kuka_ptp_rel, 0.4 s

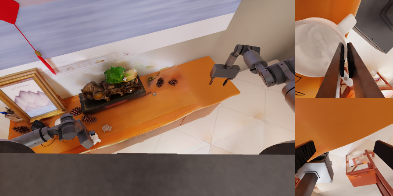R joints 166 -62 -132 6 41 78 -10, 705 -534 168, -13 1 -99, -7 -100 0, 96. L joints 87 62 -44 -97 -29 84 -7, 281 365 90, -15 -12 -98, -79 -58 19, 5. Torso joints 177. Base. Camera 64 0 1036, 51 0 -86, 1 -100 0

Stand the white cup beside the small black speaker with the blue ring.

L: PTP_REL {A1 0.11, A2 0.36, A3 0.37, A4 2.72, A5 0.26, A6 -2.40, A7 0.90}
L: GRIP(0.0)
